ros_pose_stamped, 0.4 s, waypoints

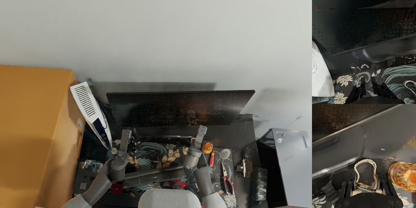R 477 -154 24, 54 -15 -83, -28 -96 0, 45. L 434 202 103, 73 -6 -68, -8 -100 0, 14. Camera 48 51 1325, 45 2 -89, 8 -100 2
right_pose: {position: {x: 0.4767, y: -0.1535, z: 0.0235}, orientation: {x: 0.947, y: -0.135, z: 0.288, w: 0.039}}
right_gripper: {position: 0.0451}
left_pose: {position: {x: 0.4337, y: 0.2025, z: 0.1031}, orientation: {x: 0.916, y: -0.035, z: 0.399, w: 0.017}}
left_gripper: {position: 0.0136}

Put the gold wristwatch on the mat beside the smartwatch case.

right_pose: {position: {x: 0.4627, y: -0.1450, z: 0.1073}, orientation: {x: 0.952, y: -0.058, z: 0.299, w: 0.016}}
right_gripper: {position: 0.0293}
left_gripper: {position: 0.0131}
